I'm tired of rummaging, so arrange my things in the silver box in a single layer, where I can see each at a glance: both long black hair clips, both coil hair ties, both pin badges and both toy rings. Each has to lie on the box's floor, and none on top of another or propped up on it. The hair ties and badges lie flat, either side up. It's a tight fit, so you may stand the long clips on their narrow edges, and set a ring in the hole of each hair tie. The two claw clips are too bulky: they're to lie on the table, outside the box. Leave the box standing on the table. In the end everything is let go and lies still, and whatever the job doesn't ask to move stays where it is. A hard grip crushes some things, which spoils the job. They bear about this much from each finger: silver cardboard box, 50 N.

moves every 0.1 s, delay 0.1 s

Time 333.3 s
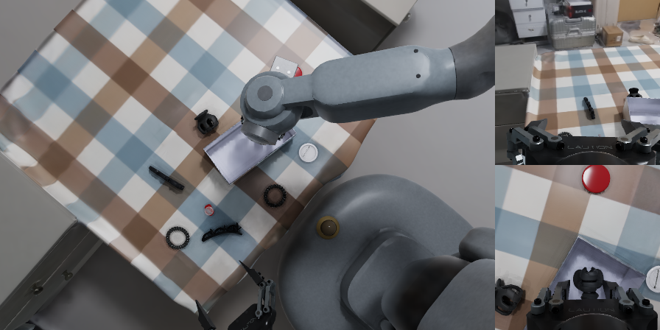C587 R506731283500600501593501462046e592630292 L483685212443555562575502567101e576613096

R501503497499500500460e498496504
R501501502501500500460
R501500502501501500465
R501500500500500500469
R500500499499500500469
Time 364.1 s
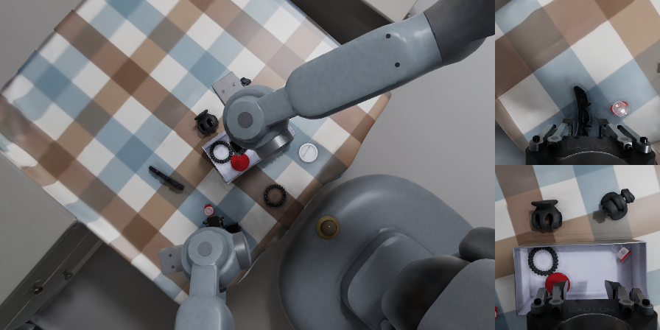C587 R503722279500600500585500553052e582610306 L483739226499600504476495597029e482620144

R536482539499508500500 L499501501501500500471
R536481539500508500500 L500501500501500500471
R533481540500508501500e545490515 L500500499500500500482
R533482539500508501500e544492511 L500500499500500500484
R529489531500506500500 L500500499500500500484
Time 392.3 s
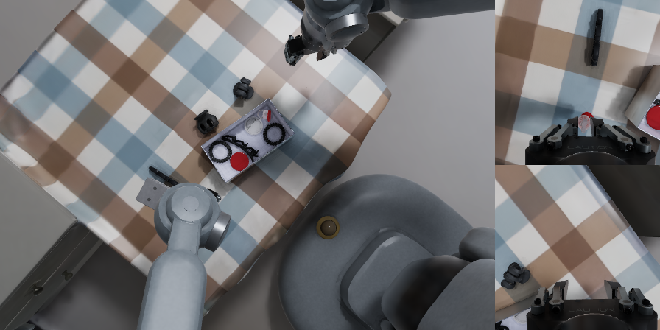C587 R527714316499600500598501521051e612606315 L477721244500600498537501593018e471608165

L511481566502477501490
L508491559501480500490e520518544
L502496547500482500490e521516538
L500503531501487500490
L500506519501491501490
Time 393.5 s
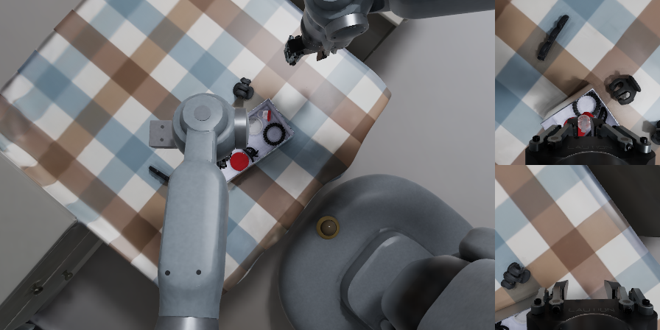C587 R527714316499600500598501521051e612606315 L483719270500600499501501600018e479615186

L498498503
L499499501
hold
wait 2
L498503501
L496506502501500499490
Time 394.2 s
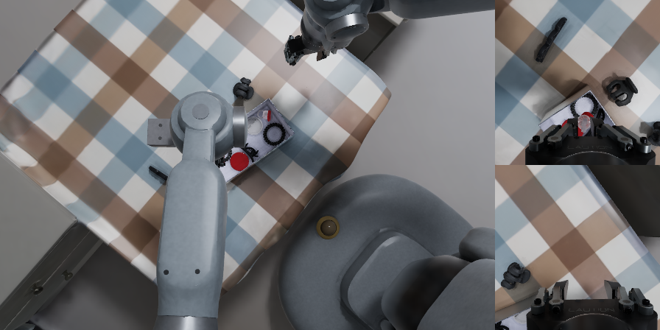C587 R527714316499600500598501521051e612606315 L482719271500600500501500600018e480615186

L497516500
L499524498
L502529496
L501529496
L500527495
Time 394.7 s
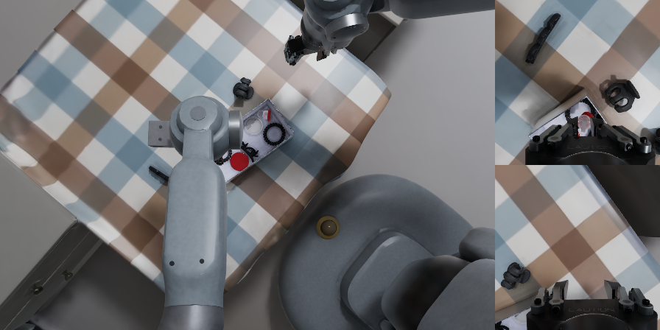C587 R527714316499600500598501521051e612606315 L481729273500600501501499600018e483618188

L500523495
L500517496e511509504
L500513497e509508503
L502508498
L500504498
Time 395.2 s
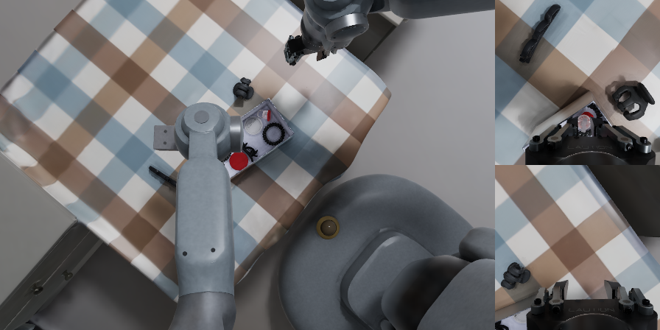C587 R527714316499600500598501521051e612606315 L481736272500600501501499600018e487621190

L501503498499500500514
L501503498499500500505
L502502498
L501502497
L501502497
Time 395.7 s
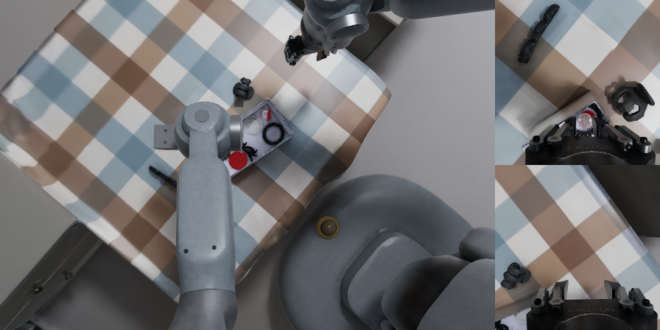C587 R527714316499600500598501521051e612606315 L481736272500600500501500600023e487621191

L501502498
L500501498
hold
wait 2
L500496500
L500492500
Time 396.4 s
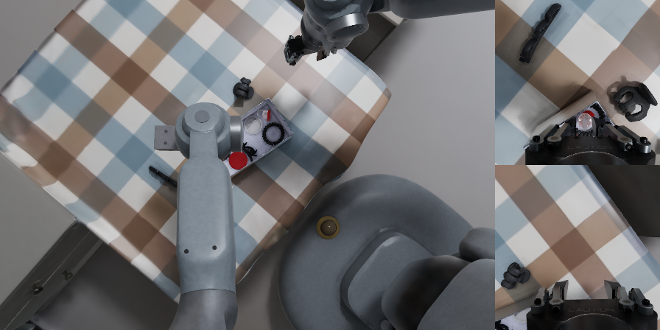C587 R527714316499600500598501521051e612606315 L481737271500600499501500600023e487621191

L500488501
L499485503
L499484504
L499484504
L499480503
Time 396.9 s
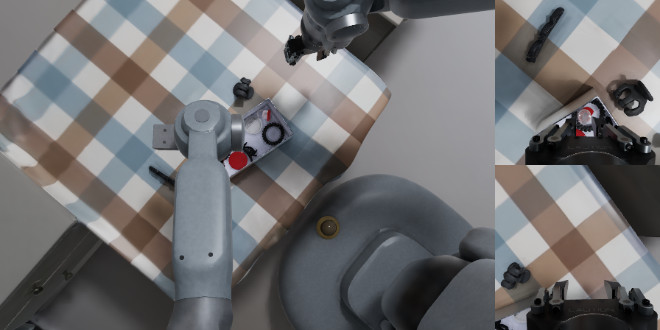C587 R527714316499600500598501521051e612606315 L481731271500600499501501600023e484619188

L499475503
L494467502501502500500
L491462500502503500500
L472481491502513501500
L458502482502522502500
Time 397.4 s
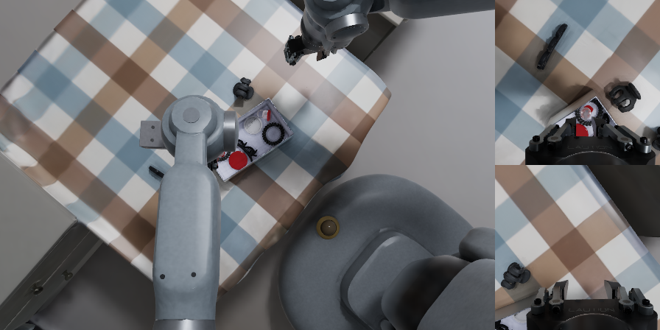C587 R527714316499600500598501521051e612606315 L477718269500600501511499599023e478615183

L449517473501523504500
L450519474501522504500
L459516480500518503500
L465513483500514503500
L476508490501510502500
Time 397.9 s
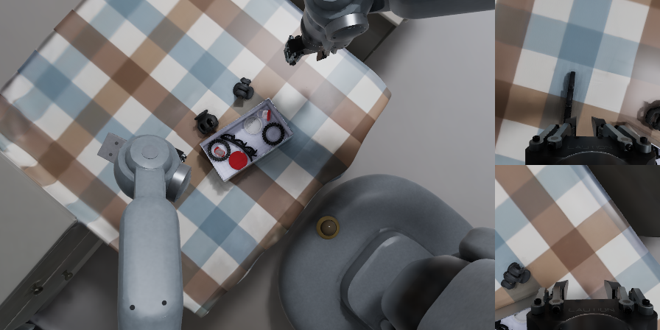C587 R527714316499600500598501521051e612606315 L456727258495600503548499588023e473610177

L482506491500507501500
L490501498500503500500
L495499500
L499498503
L500498503
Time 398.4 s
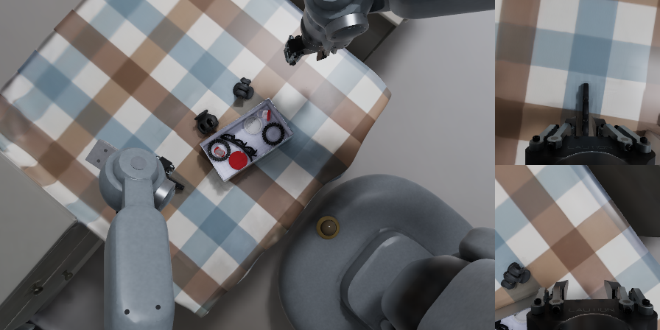C587 R527714316499600500598501521051e612606315 L451728256495600503553500585023e473609177

L500498503
L500498502
L500499502
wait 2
L500504502
L500508503500499501500
L500512500
L501514497
L499515496e501497510
L498517498e501497512
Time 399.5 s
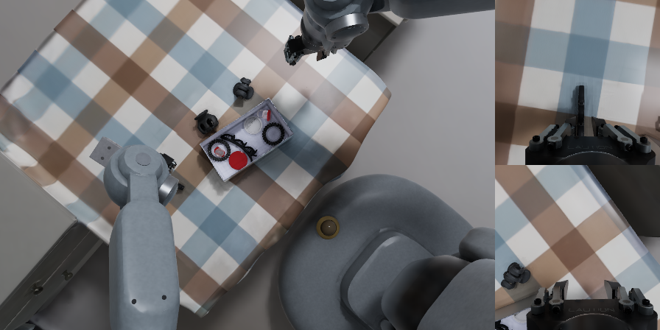C587 R527714316499600500598501521051e612606315 L452733257495600504552499586023e474610179

L496513498
L497510497
L498508496
L500506497
L500503497500500500478e497494505
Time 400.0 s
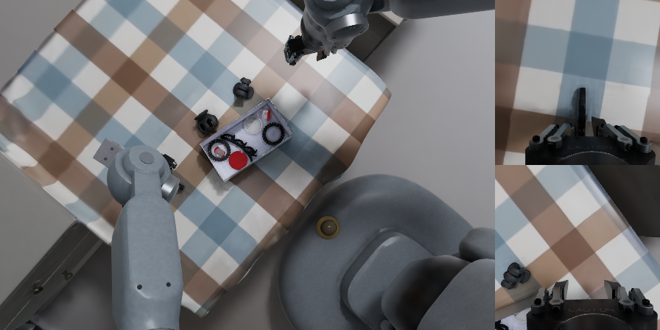C587 R527714316499600500598501521051e612606315 L451737258494600504552500586023e475610183

L501503497500500500478e496492505
L499501498499501500487
L500501499499501500492
L500501500500500500492
L500501498500500500492
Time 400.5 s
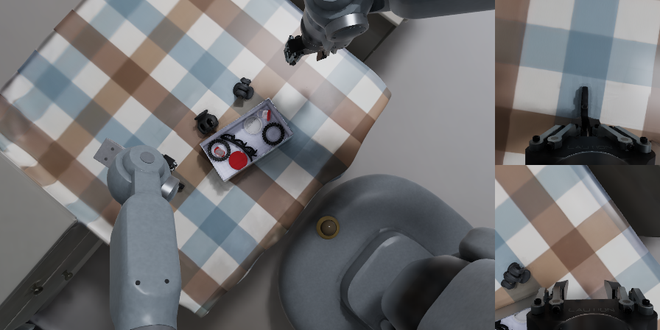C587 R527714316499600500598501521051e612606315 L451737257494600504552500585010e474608184

L500501498
hold
hold
hold
L500494499
L500488499
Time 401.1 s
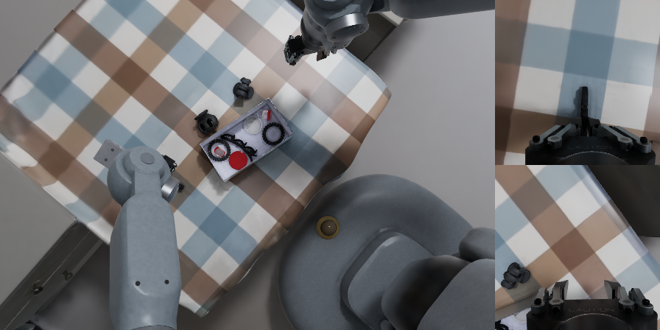C587 R527714316499600500598501521051e612606315 L451737257495600504552500585010e473607183

L499475502
L501465504
L515459512501499500492
L530459517
L549471526501500499492
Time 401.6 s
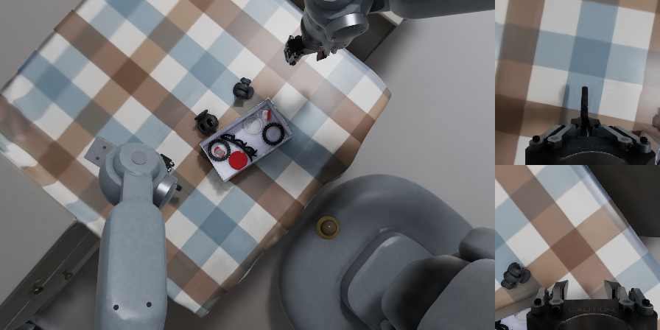C587 R527714316499600500598501521051e612606315 L456721258494600502550501586010e470602180

L554483528501499500492
L559491529501499499492
L560494528
L556494526501499500492
L555494526500498500492
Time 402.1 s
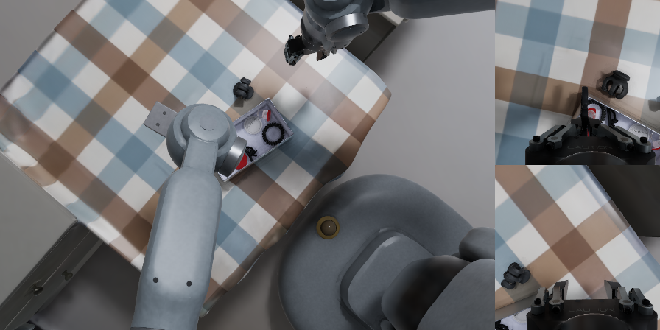C587 R527714316499600500598501521051e612606315 L482716272493600503547500588010e473605187

L548498522e519517520
L538501519501499499492e518517516
L521507510
L510508507
L503505503
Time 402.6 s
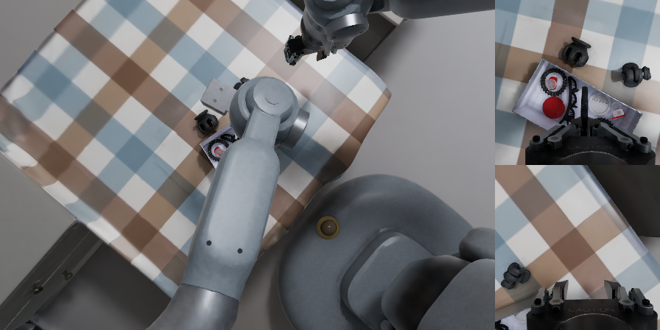C587 R527714316499600500598501521051e612606315 L499718279494600504546499589010e480610195

hold
hold
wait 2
L499504501500499500492
L499509500500498500492
L499517499
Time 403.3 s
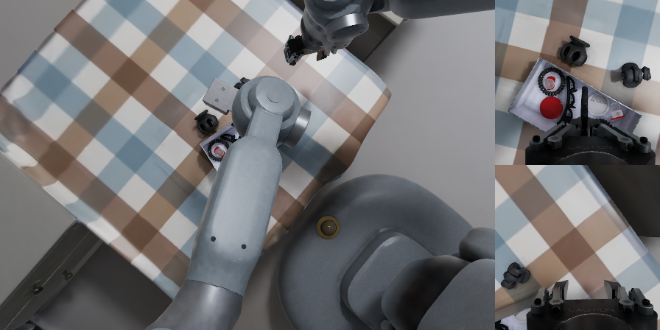C587 R527714316499600500598501521051e612606315 L499720280494600504545499590010e482612196

L500522499
L500526498499501500492
L500527498499503500492
L499523498
L499520498
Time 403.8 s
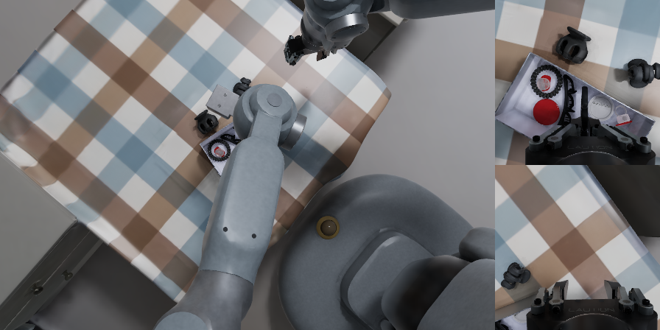C587 R527714316499600500598501521051e612606315 L500732279494600503546500589010e486616198

L499515500e510510500
L499511499e508510499
L500506500
L500502501
L501501501500500500514
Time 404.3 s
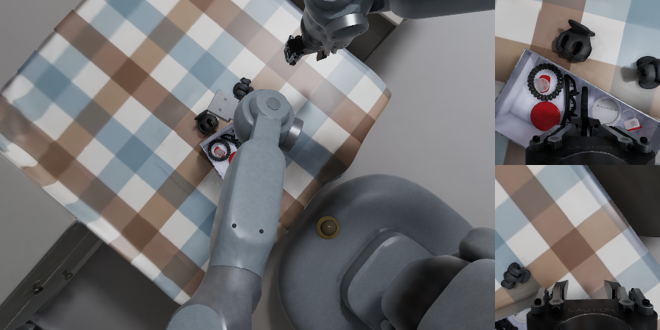C587 R527714316499600500598501521051e612606315 L499737279494600503546500589010e489619198

L501500501500500500511
L501500501500500500508
hold
hold
hold
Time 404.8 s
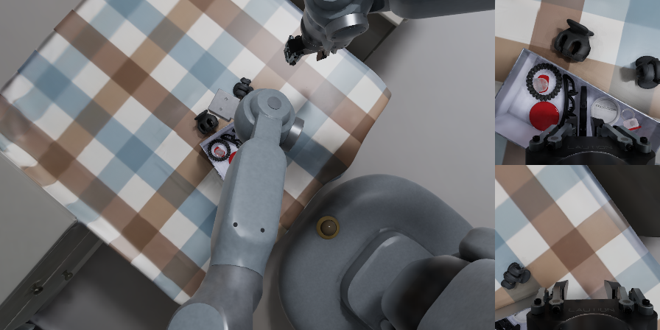C587 R527714316499600500598501521051e612606315 L499737279494600503546500589019e489619198

L500495500
L501490499
L501483500
L501480501
L502476501
L503474500
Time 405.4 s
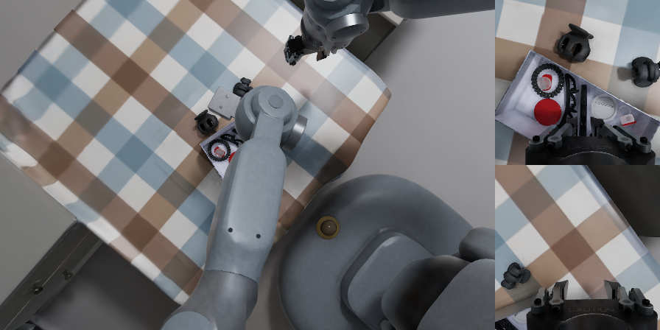C587 R527714316499600500598501521051e612606315 L500729278494600502546501589019e486617197

L513468502500501499500e493496494
L523464504500501498500e495496498
L530469506501501497500
L529475505
L522483503500500499500
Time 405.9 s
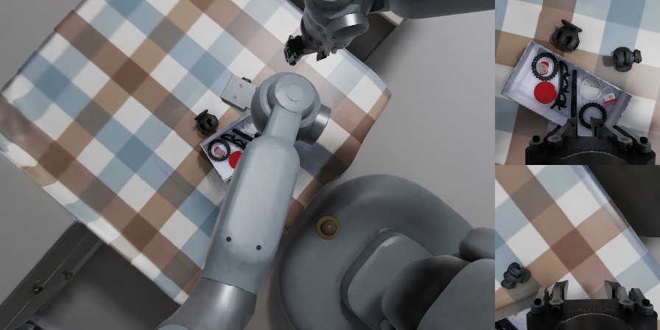C587 R527714316499600500598501521051e612606315 L509715279496600502546500589019e484614196

L517487504e497489510
L506493502e496489507
L501497501
hold
hold
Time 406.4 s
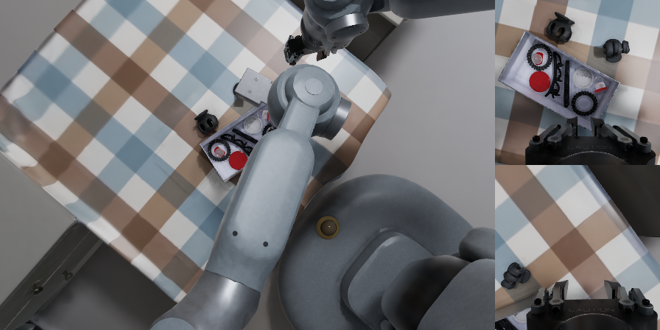C587 R527714316499600500598501521051e612606315 L513712280496600502546500589019e483612198

hold
hold
hold
hold
hold
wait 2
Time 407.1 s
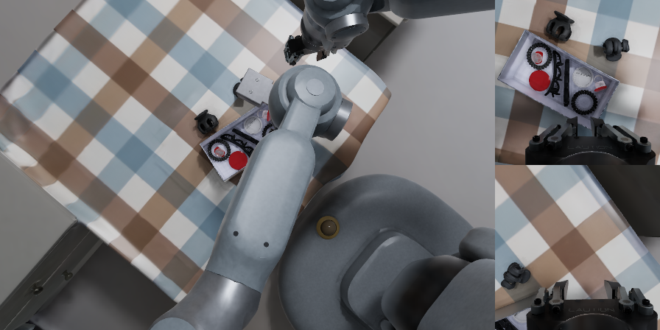C587 R527714316499600500598501521051e612606315 L514712280496600502547500589019e483612198

hold
hold
hold
hold
hold
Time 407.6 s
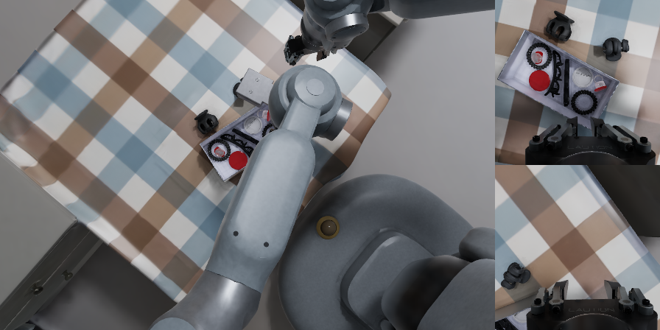C587 R527714316499600500598501521051e612606315 L514712280496600502547500589019e483612198

done
